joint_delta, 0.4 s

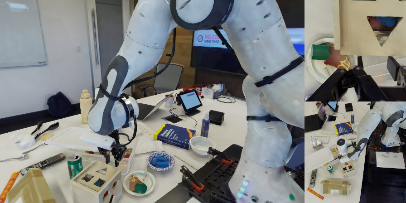R joints 51 36 -20 -126 26 155 76, 472 249 137, -2 -1 -100, 92 40 -2, 44. Camera -100 555 651, 69 -64 -34, -67 -74 3

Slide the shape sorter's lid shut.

R496508513506514517504501
